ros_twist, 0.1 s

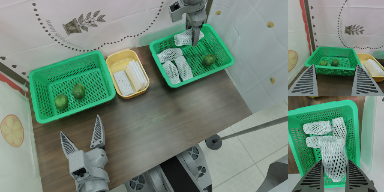R 521 -325 164, -9 -15 -98, 98 -20 -6, 71. L 338 249 216, 93 -2 -37, -1 -100 3, 119. Camera 134 108 827, 32 -16 -93, -44 -90 0

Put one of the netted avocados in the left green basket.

right_twist: {linear: {x: 0.012, y: 0.148, z: 0.006}, angular: {x: 0.06, y: -0.12, z: 0.23}}
right_gripper: {position: 0.066}
left_twist: {linear: {x: 0.000, y: 0.000, z: 0.000}, angular: {x: 0.00, y: 0.00, z: 0.00}}
left_gripper: {position: 0.119}
